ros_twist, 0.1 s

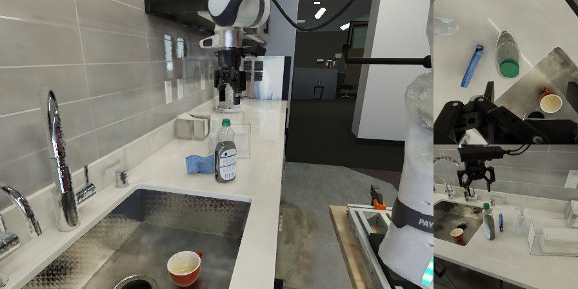R 459 -324 288, -1 -1 -100, -70 71 0, 83. Camera 287 548 427, 23 -93 -30, -97 -24 0

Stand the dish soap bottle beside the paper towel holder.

twist: {linear: {x: 0.006, y: -0.014, z: -0.038}, angular: {x: 0.01, y: 0.03, z: 0.12}}
gripper: {position: 0.083}
